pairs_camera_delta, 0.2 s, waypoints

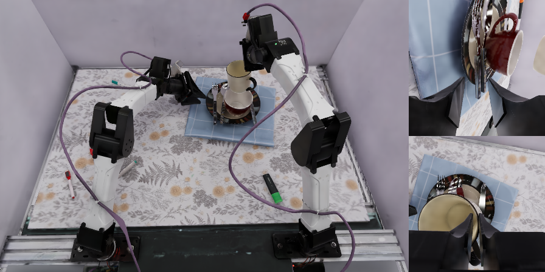R 156 -245 863, -7 -29 95, 99 -17 2, 8. L -17 -149 975, 78 -1 62, 56 -42 -71, 35. Camera 831, 1 -52 -86

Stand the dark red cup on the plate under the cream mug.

R: position x=+1 y=+9 z=+14 rotation rx=-2.1 ry=+2.5 rz=+0.8 grip=-8 | L: position x=-5 y=+18 z=+11 rotation rx=-4.0 ry=+3.4 rz=-0.8 grip=+1
